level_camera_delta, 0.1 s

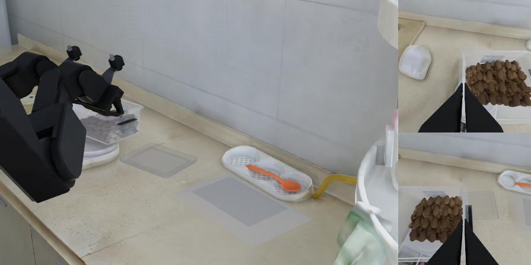R -196 479 1262, 45 72 53, 77 -1 -64, 3. L -315 480 1357, 45 70 55, 78 -1 -63, 3. Camera 621, 0 39 92, 100 0 0

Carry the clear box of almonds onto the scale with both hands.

R480494498502496498497 L480497496501498500497
